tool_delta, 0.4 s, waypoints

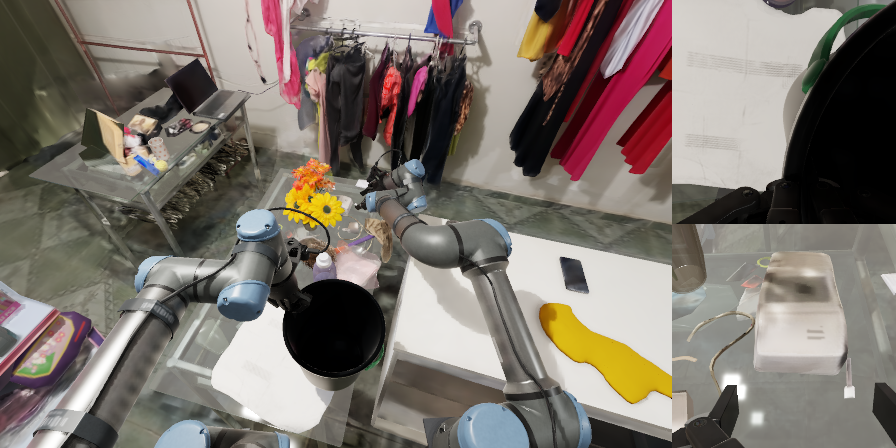R 95 969 1045, -67 72 18, 27 0 96, 88. L -112 742 395, 11 99 -4, 95 -12 -29, 5. Camera 1035, 0 73 68, 100 0 0

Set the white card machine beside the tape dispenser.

R487499546 L500500500500500500495
